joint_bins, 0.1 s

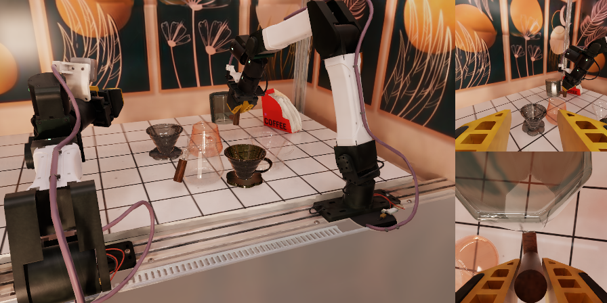R joints 15 109 88 -42 -2 8, 452 -190 113, 43 13 -89, 12 -99 -9, 19. L joints 1 14 9 18 36 -7, 220 209 260, 80 -57 17, -58 -81 0, 42. Camera -615 256 467, 86 -33 -39, -36 -93 1

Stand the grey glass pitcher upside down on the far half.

128 131 120 139 127 128 0 131 124 128 124 132 127 115
